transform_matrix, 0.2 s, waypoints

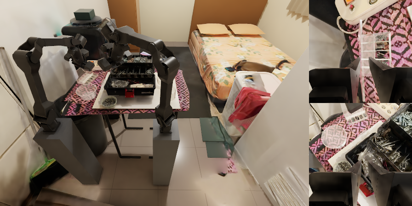R 254 -15 199, 34 40 -85, 77 -64 0, 12. L 425 264 89, 38 20 -90, -27 -91 -32, 16. Camera -462 -249 628, 71 0 -70, 1 -100 0
right matrix: 0.546 0.766 0.339 0.254 0.650 -0.643 0.405 -0.015 0.528 -0.001 -0.849 0.199; gripper: 0.012
left matrix: 0.882 -0.274 0.382 0.425 -0.370 -0.906 0.204 0.264 0.291 -0.321 -0.901 0.089; gripper: 0.016

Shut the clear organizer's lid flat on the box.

right gripper: 0.014
left matrix: 0.881 -0.271 0.387 0.423 -0.368 -0.907 0.205 0.256 0.296 -0.323 -0.899 0.086; gripper: 0.017
